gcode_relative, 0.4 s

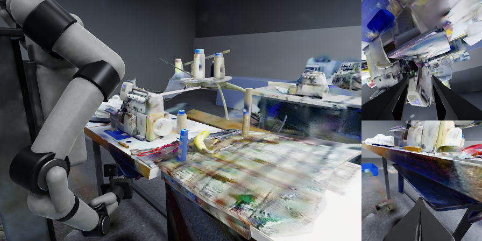R 176 10 -72, 69 72 3, 71 -69 12, 0. L 300 404 167, 79 -22 -57, 44 85 29, 39. Camera -171 -732 388, 63 73 -28, 76 -65 0

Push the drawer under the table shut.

T1 G91 G1 X11.6 Y-0.1 Z-0.7 A0.6 B-0.4 C-1.9 S0.0
T2 G91 G1 X0.0 Y0.0 Z0.0 A0.0 B0.0 C0.0 S40.0
